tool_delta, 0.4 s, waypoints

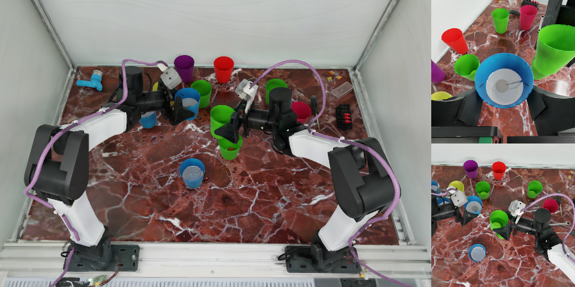R 26 756 530, -91 21 35, -39 -17 -91, 69. L -84 753 595, 87 29 40, 42 -2 -91, 70. Camera 923, 0 86 52, 100 -1 0

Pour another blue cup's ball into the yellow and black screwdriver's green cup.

R503572496473497492496 L535545495472502509496
